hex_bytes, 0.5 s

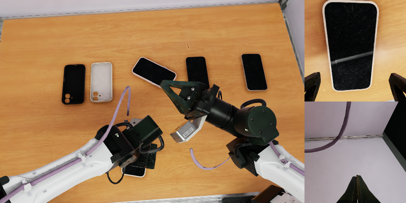R 29 481 213, -88 -28 38, 24 -96 -14, 0. L -57 757 112, 10 99 7, 98 -9 -16, 89. Camera 816, -1 94 35, 100 1 0

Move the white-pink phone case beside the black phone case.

7FF7FC801800800800FFF7B27E19128AB75E80B05F
